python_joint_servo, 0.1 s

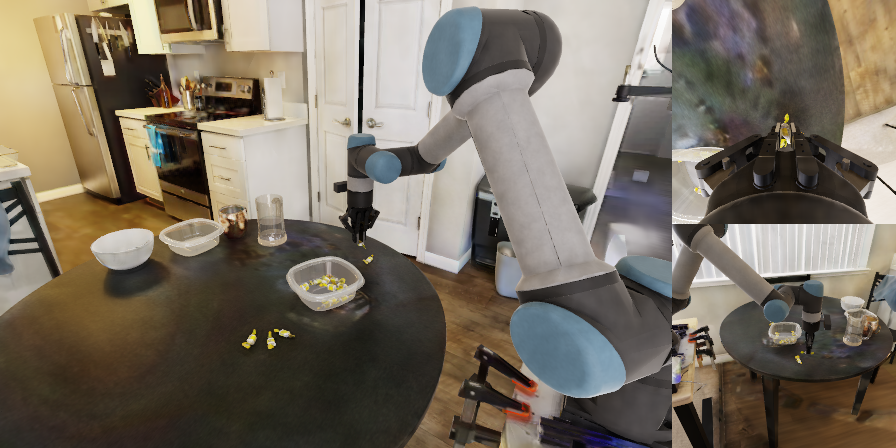R joints -214 -50 90 -129 -90 -7, 634 -267 66, 1 1 -100, -46 -89 -1, 13. Camera 129 582 551, 52 -75 -41, -82 -57 -1
arm.servo_j([-3.738, -0.881, 1.566, -2.256, -1.568, -0.121])
arm.gripper.move(0.013)

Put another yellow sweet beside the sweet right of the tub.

arm.servo_j([-3.738, -0.825, 1.578, -2.320, -1.570, -0.122])
arm.gripper.move(0.000)
